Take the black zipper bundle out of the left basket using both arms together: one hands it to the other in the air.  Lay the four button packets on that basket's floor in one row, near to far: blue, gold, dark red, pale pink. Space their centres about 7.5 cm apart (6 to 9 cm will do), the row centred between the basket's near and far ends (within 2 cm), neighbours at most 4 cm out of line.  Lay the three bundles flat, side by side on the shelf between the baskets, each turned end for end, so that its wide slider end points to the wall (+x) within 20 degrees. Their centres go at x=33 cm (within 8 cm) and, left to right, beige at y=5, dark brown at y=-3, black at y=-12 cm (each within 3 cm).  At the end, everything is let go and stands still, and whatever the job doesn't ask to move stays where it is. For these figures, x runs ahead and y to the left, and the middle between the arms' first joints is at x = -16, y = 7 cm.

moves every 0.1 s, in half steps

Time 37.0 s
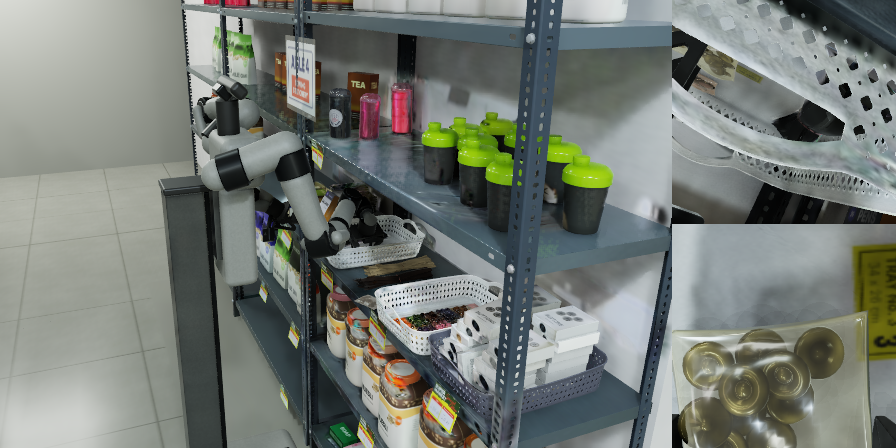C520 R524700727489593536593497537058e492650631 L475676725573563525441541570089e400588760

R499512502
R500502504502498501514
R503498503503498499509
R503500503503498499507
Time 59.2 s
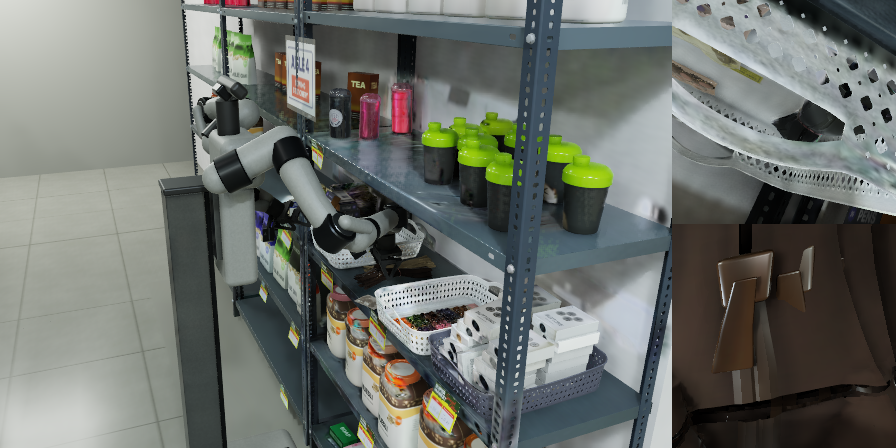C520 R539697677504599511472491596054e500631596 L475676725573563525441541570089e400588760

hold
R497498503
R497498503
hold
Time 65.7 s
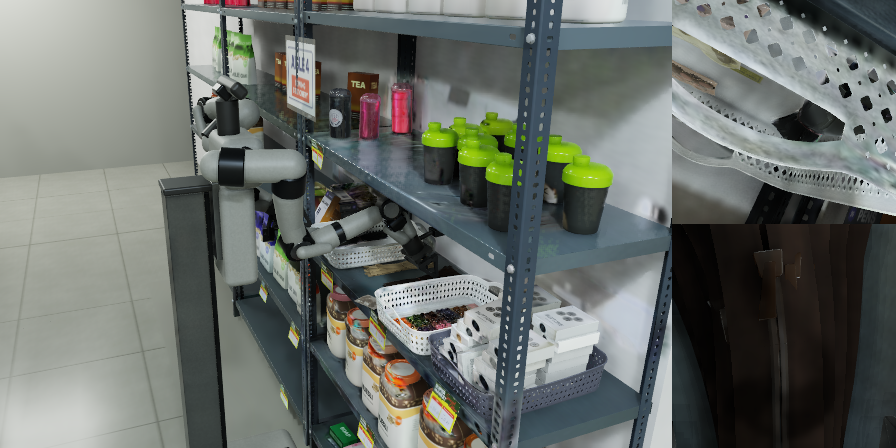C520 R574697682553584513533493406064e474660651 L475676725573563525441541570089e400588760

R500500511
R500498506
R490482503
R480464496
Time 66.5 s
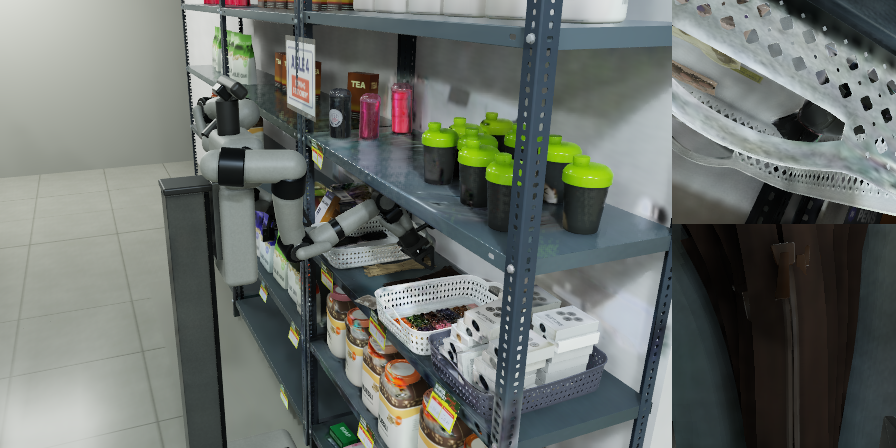C520 R571691682553584514534495406064e474661650 L475676725573563525441541570089e400588760

hold
hold
R494496500500484494500
R490494498502468490500
R490496492500462489500
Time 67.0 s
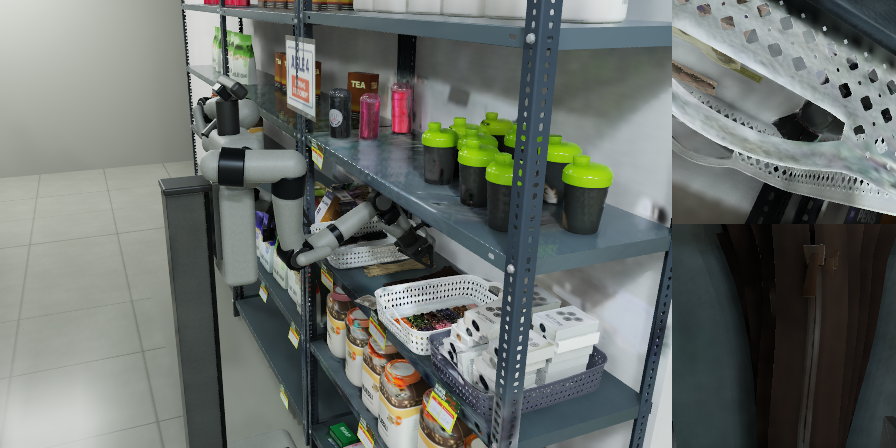C520 R569691682553582523546494412064e474663641 L475676725573563525441541570089e400588760

R494496489499462487500
R495486496501460486500
R495486496501460486500
R493488495500460485500
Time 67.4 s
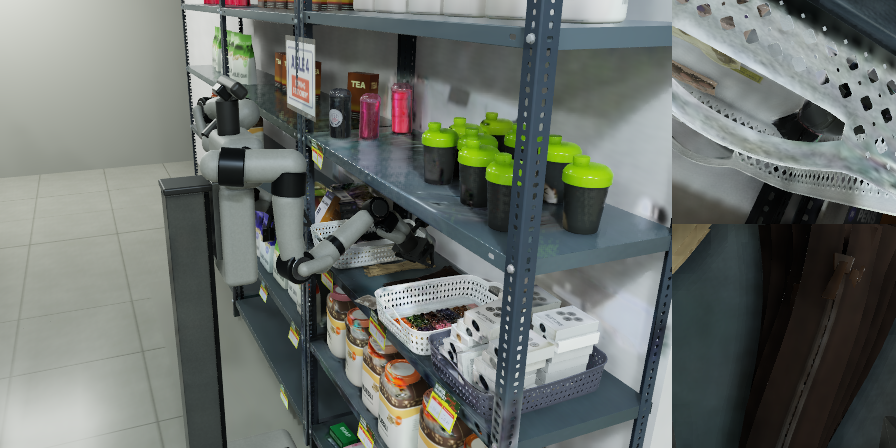C520 R568689681552576538568490427064e475664622 L475676725573563525441541570089e400588760

R491490496501460487500
R487494495500460489500
R485494490500462489500
R478498474497462492500
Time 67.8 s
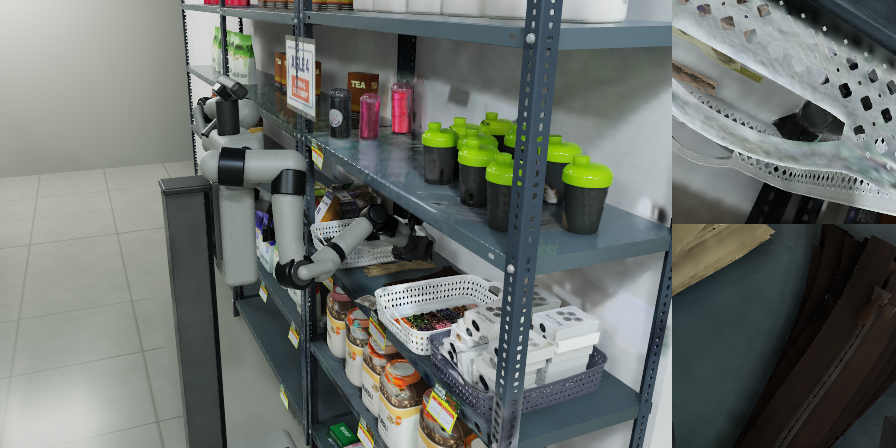C520 R566687680546572552583485446064e475662609 L475676725573563525441541570089e400588760

R466502465493462497500
R459504456487462499500
R454504452486460499500
R453506451485460500500
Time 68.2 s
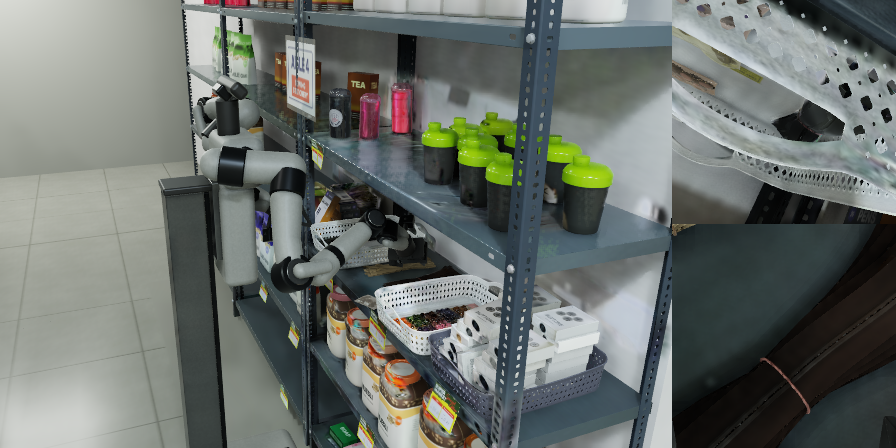C520 R558686671530576558595480476064e474655591 L475676725573563525441541570089e400588760

R451510449487462501500
R450508452487462501505
R448508452487462501505
R447506454487460501500
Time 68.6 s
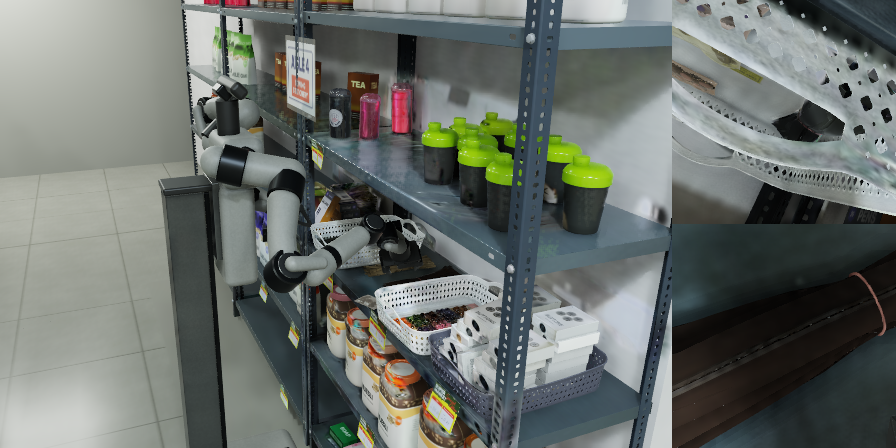C520 R550687663516580557598480501068e471649579 L475676725573563525441541570089e400588760

R450508452487460501500
R447510454486460503500
R446510453486462503500
R448508456488462504500
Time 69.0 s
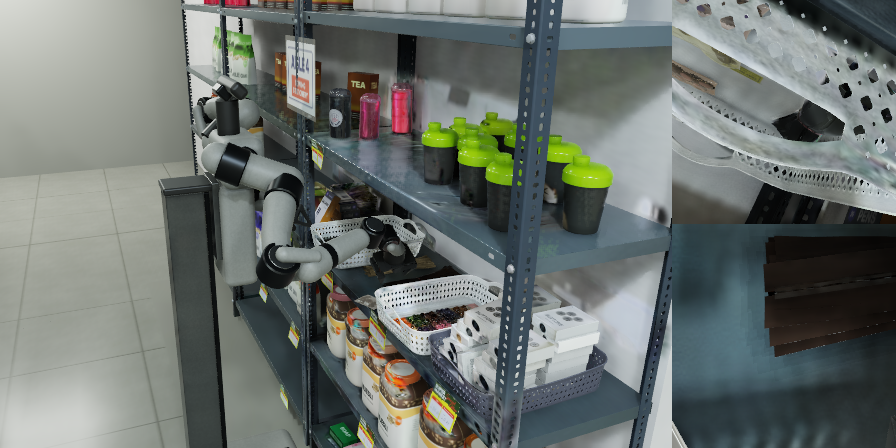C520 R539687651499586550593482533068e468641570 L475676725573563525441541570089e400588760

R453508462490466505500
R466506472493476502500
R473506476495482502505
R474506479495482502505
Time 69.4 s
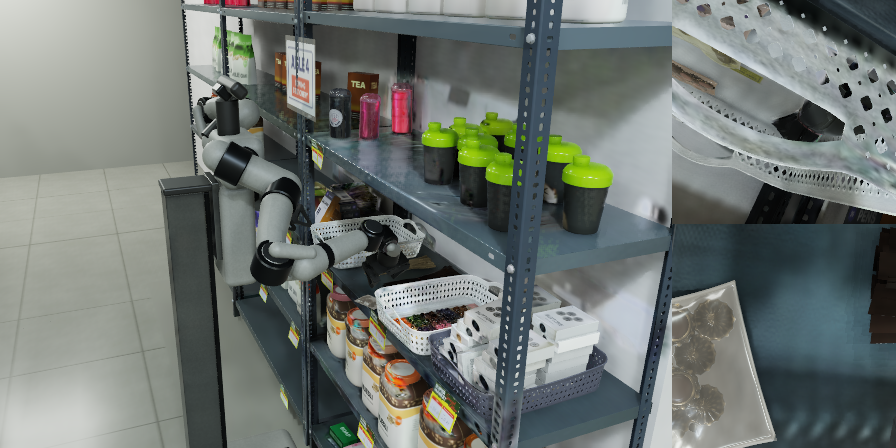C520 R533688646490589545585484550071e465638567 L475676725573563525441541570089e400588760

R479504481495484502500
R484504485497488503500
R485502488497490501500e503478488
R491502490497494501500e505476487
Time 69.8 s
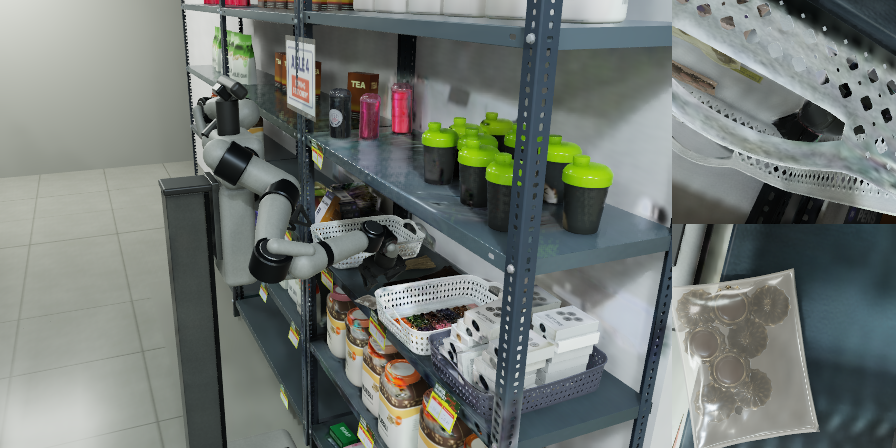C520 R530688643486590541582487556072e465636566 L475676725573563525441541570089e400588760

R492502493498494499500
R492500493501492498500
R491500490500492500500
R492502493499494502500e506482491
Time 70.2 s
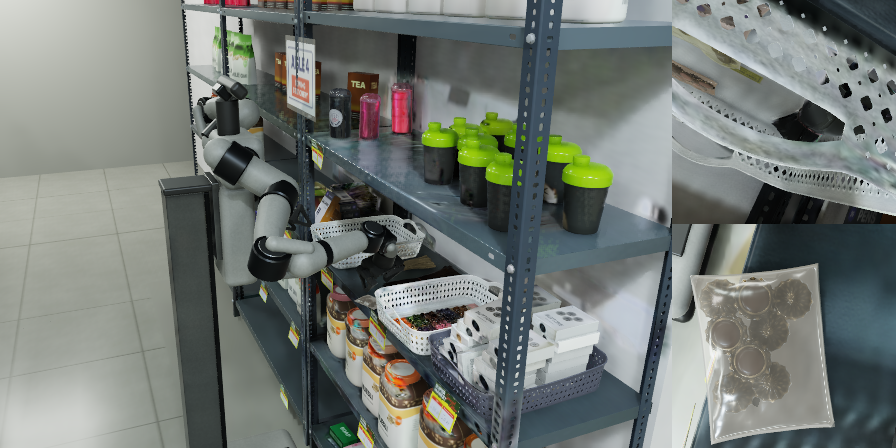C520 R528688641484591539578488561072e464634565 L475676725573563525441541570089e400588760

R495502496e507482492
hold
R503498503
R503498503
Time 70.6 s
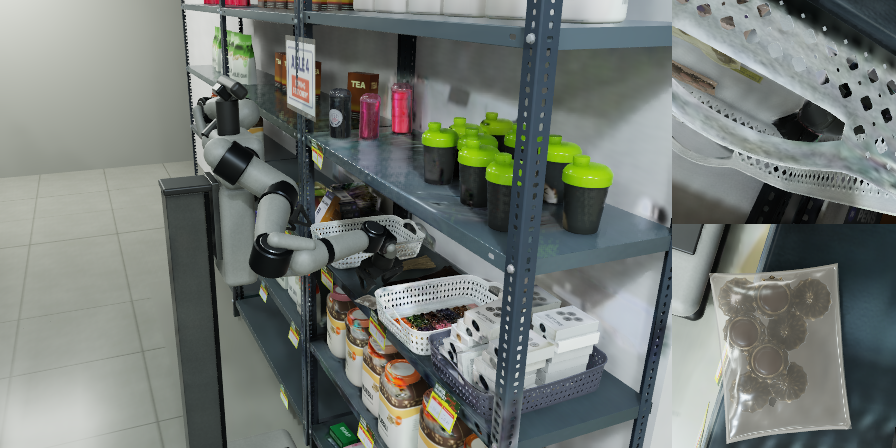C520 R527689640483591538578489562072e465632564 L475676725573563525441541570089e400588760

R503498503
hold
hold
hold
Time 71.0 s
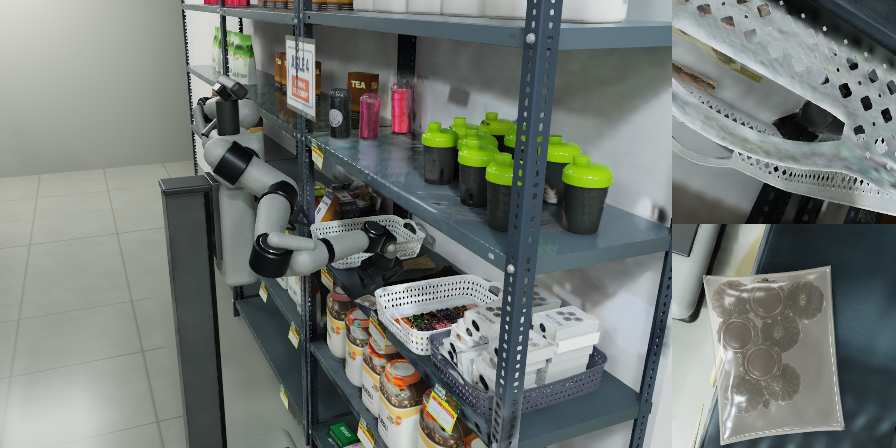C520 R528689641483591539578488562072e466631564 L475676725573563525441541570089e400588760

R495524513487492501500
R489550528475484503500
R498548521474484501500
R519528516481490493500
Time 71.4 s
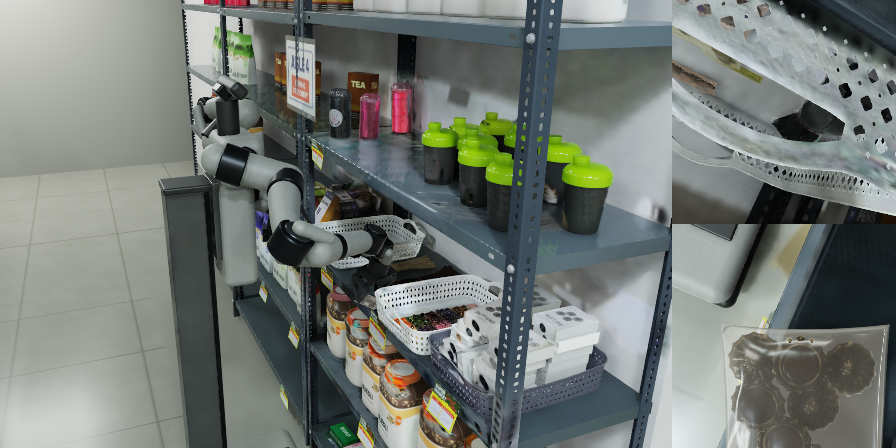C520 R524699645477594524571499570072e476626566 L475676725573563525441541570089e400588760

R522516511491496496500
R508516507
R500516500
R497512501e507494503
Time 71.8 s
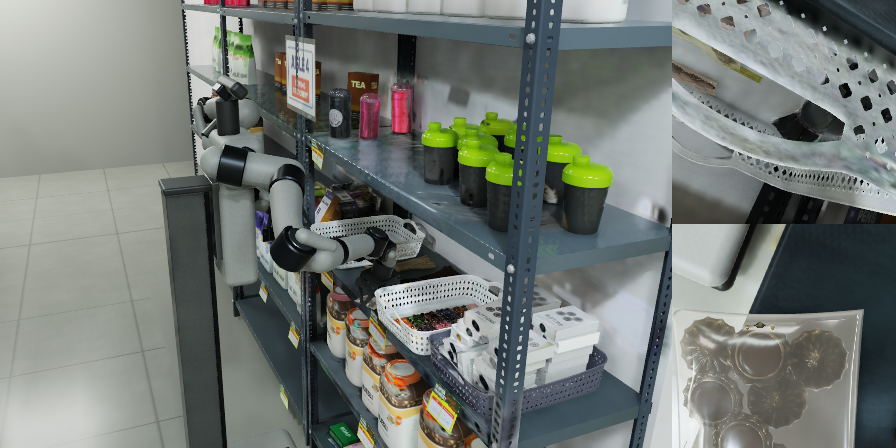C520 R526702646478595522571500570072e477630569 L475676725573563525441541570089e400588760

R497508501e510488502
R502504501
R501502498498500499462
R500504500498500499462
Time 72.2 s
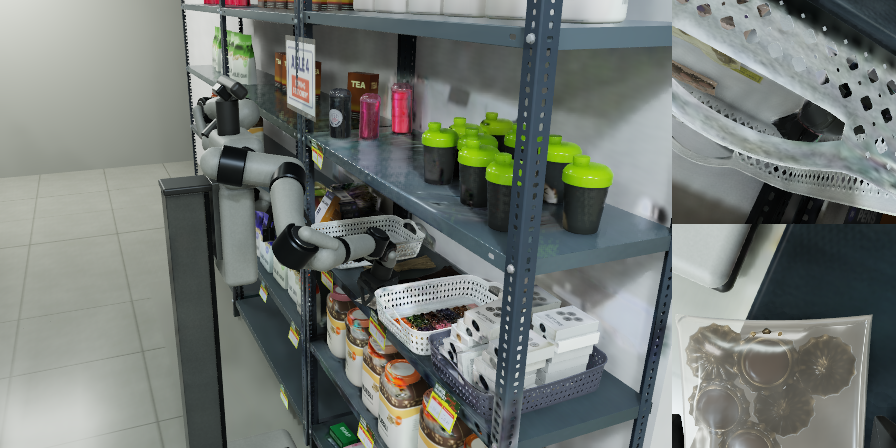C520 R526703646478595522571500571056e478629569 L475676725573563525441541570089e400588760

R499504497498500499476
R497504497498500499481
R498502499500500500481
R498502499500500500481
R498484499
R498466499
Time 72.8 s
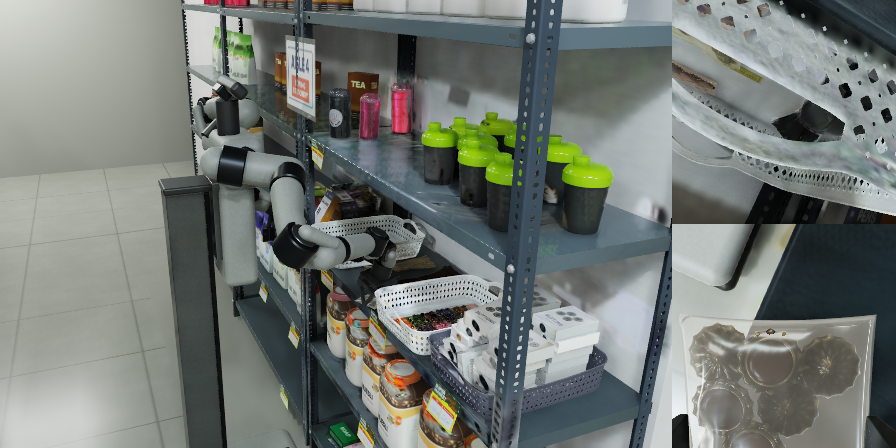C520 R526702645477595521571501571053e478628569 L475676725573563525441541570089e400588760

R503466499
R503472503
R501484503e508478497
R502488505e507482498
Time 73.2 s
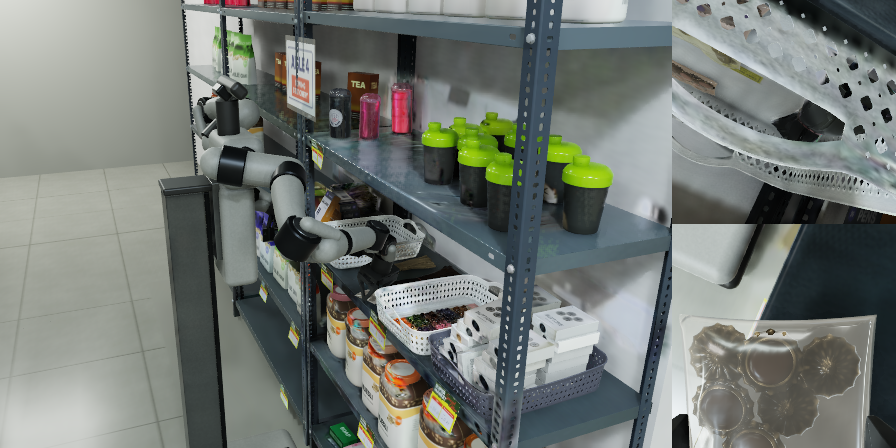C520 R526698645478595521571501571053e480624567 L475676725573563525441541570089e400588760

R503492503
R503494503
R503494503
R502494505
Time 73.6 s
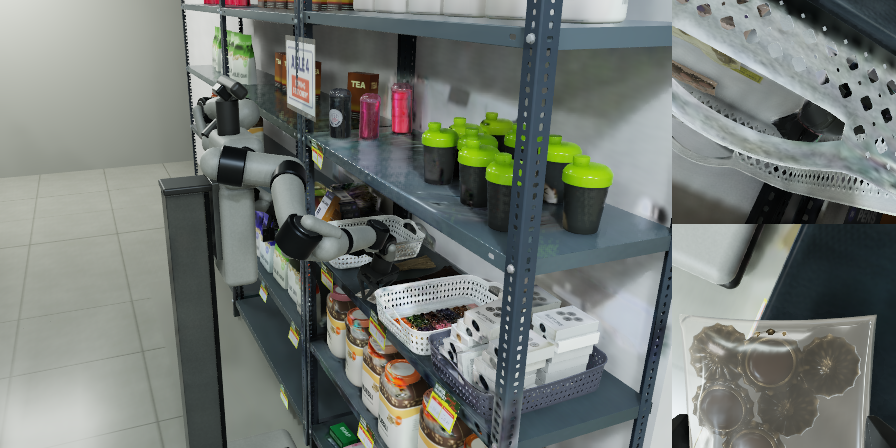C520 R526698645478595521571501571053e480623567 L475676725573563525441541570089e400588760

R503496503
R501496503
R501498503
hold
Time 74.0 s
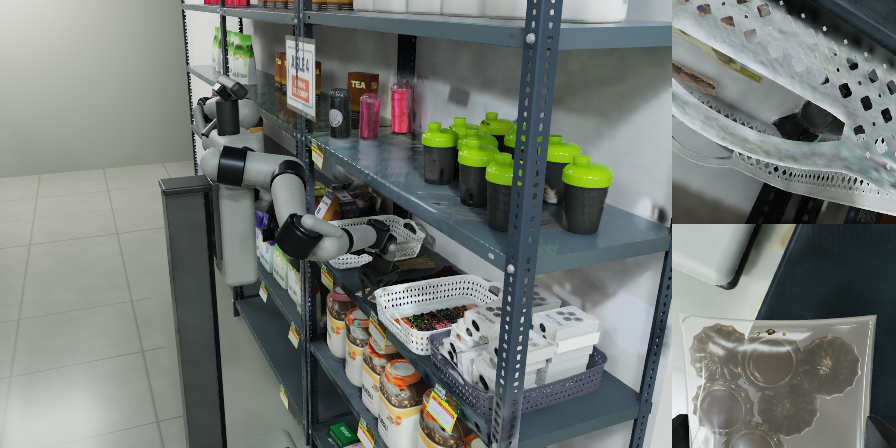C520 R526697645478595522571501570053e480623568 L475676725573563525441541570089e400588760

hold
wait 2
R520474536517506500490
R542450573532512502490
R548446579531512497490
